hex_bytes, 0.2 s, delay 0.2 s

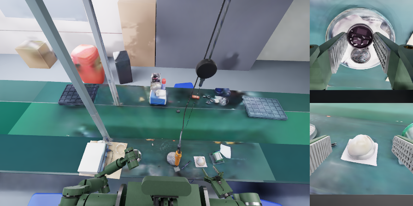R 418 1155 330, -21 42 88, 97 0 23, 82. L -154 1211 424, -1 98 21, -100 0 -6, 39. Camera 1249, 1 77 64, 100 -1 0

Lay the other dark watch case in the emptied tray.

8008008008008008000008038048048047FD7F95C9
